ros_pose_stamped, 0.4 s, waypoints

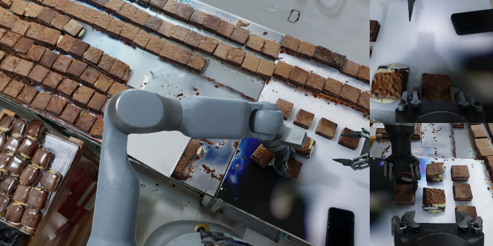R 399 -370 114, 20 56 -81, 94 -34 0, 80. L 344 -255 19, -21 -48 -85, -94 34 4, 54. Camera 110 66 1070, 32 3 -95, 9 -100 0
right_pose: {position: {x: 0.3985, y: -0.3698, z: 0.1139}, orientation: {x: -0.778, y: -0.545, z: -0.254, w: 0.179}}
right_gripper: {position: 0.0803}
left_pose: {position: {x: 0.3437, y: -0.2553, z: 0.0192}, orientation: {x: 0.558, y: -0.783, z: 0.140, w: 0.236}}
left_gripper: {position: 0.0541}

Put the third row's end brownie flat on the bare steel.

right_pose: {position: {x: 0.3989, y: -0.3696, z: 0.1141}, orientation: {x: -0.778, y: -0.545, z: -0.254, w: 0.179}}
right_gripper: {position: 0.0817}
left_pose: {position: {x: 0.3445, y: -0.2554, z: 0.0200}, orientation: {x: 0.558, y: -0.783, z: 0.140, w: 0.235}}
left_gripper: {position: 0.0714}
